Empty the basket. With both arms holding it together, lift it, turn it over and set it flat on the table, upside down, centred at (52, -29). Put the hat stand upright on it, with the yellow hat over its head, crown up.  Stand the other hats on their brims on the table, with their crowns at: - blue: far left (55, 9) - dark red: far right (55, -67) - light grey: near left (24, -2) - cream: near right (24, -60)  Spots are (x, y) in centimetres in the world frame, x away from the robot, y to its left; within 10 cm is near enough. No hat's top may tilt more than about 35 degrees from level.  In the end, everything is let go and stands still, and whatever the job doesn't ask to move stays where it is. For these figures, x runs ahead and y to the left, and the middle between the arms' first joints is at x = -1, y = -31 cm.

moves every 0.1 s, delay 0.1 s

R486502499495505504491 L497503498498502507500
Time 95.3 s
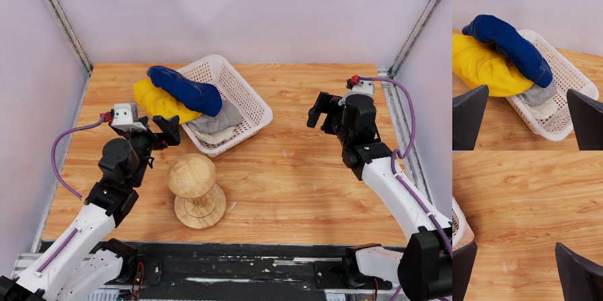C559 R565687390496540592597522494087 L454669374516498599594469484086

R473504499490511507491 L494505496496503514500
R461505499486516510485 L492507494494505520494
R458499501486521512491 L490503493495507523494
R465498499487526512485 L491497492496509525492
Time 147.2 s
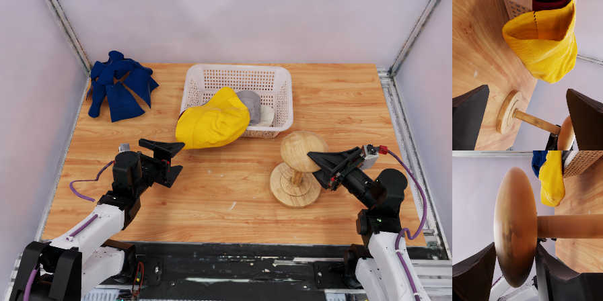C559 R548684352437503577501600498042 L462707368537539584515408536085

R499497499 L509492510504496499500
R499497500 L509492510504497499500
R500497500 L509492510504497499500
R500497500 L509491510504497499500
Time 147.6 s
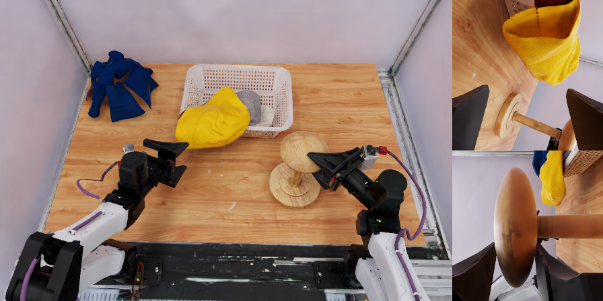C559 R548684352437502577501600498042 L465709368536539585515408536085

R500498500 L508489509505498498500
R500498500 L505487509505498498500
R501498501 L503487509505498498500
R501498501 L503488508504498499500
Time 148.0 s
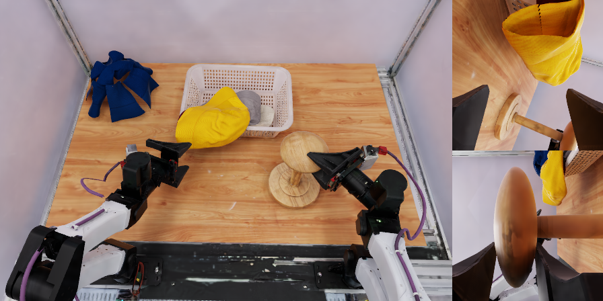C559 R548684352436502577500600497042 L466709369535539585515408536085

L503489508504498499500
L503489508504498499500
L503489507504498499500
L502489506504499499500
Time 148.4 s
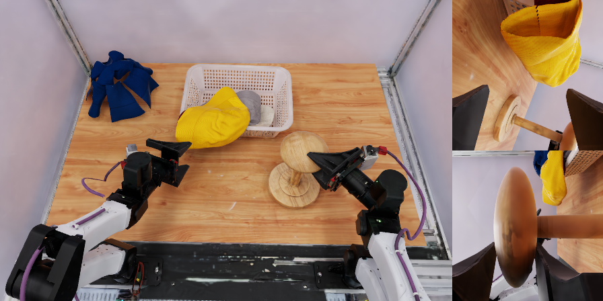C559 R548684352436502577500600497042 L466709369534538586514408536085

L502490505503499499500
L501492504
L501496502
hold
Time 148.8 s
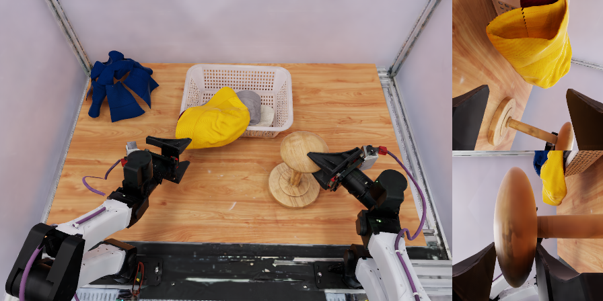C559 R548684352436502577500600497042 L467706371534535587513406533085

L500502499
L500503499
L500503499
L500502499
L500502499
L500502499
L500502499
L500502499
L500502499
R500499500501500500540 L503504507
R500498500501500500540 L506506514
R500498500501500500540 L509506522
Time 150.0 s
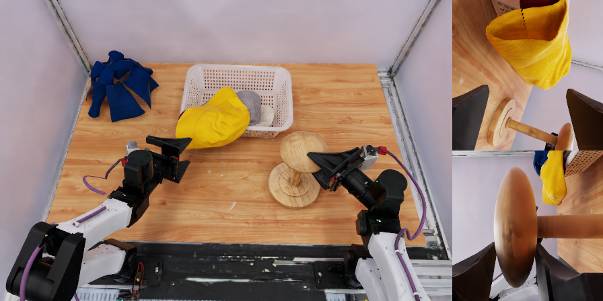C559 R548682352436501577499600498060 L467707372533537587513407534085

R500506500498500499506 L511499526503500499500
R500514500495500499500 L512492528505500498500
R500515500495500499500 L512491528506501498500
R500515500495501499500 L512493528505501498500
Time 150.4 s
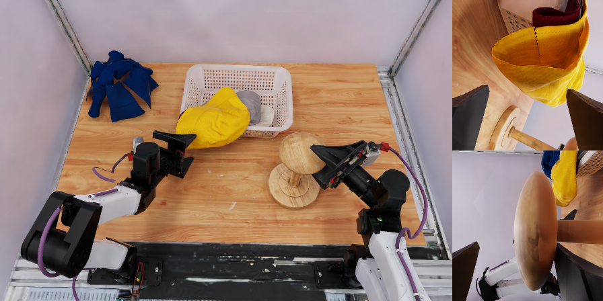C559 R548679352436497577499600503082 L469712378533540586514408537085

R500515500495501499500 L512494527505501498500
R514513502495501499500 L509493519504500498500
R527511504497500499500 L506492511504500498500
R538507507 L503492504503500498492
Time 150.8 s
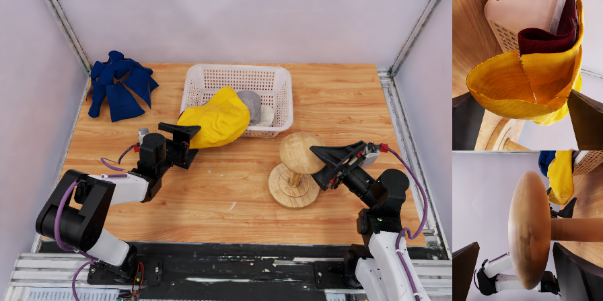C559 R549681352436500577499600500082 L472712386533538586514408536085

R538501507 L502494502503500499492
R528490511505494494500 L502495501502500499484
R521479515510492489500 L502496501502500499484
R516473518513492485500 L502497500501501499484
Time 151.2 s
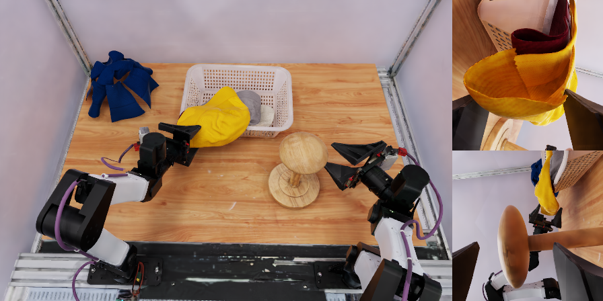C559 R564686358441505580496599490082 L472711386533536587513407534072

R510482512511494488500 L501498500501501500484
R509491510507496491500 L501500500500501500484
R507495509504497493500 L500501500500500501484
R509493512503498493500 L500502499500500501484
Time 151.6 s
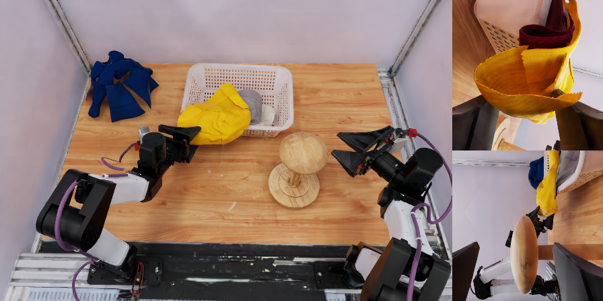C559 R567681362437505577507600500082 L473710387534535588512406533056

R509491512504499493500 L500502499499500501492
R508493510503499494500 L500502499499500501492
R507496508502499496500 L500502499499501501492
R507496508502499496500 L500502499
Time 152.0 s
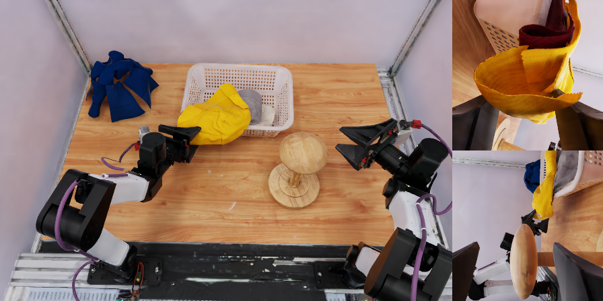C559 R569679366436507577513599502082 L473710387534535588512406533056

R507495508502499496500 L500502499
R506494508502499496500 L500502499
R504494506502499497500 L500502499
R503495503 L500502499
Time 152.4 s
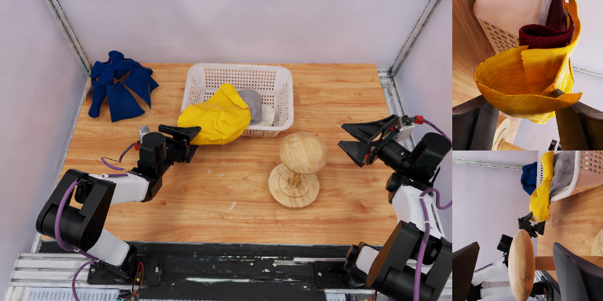C559 R571679368437508577515599502082 L473710387534535588512406533056

R502496501 L500502499
R501495501 L500502499
R501495501 L500502499
R501494501 L500503499
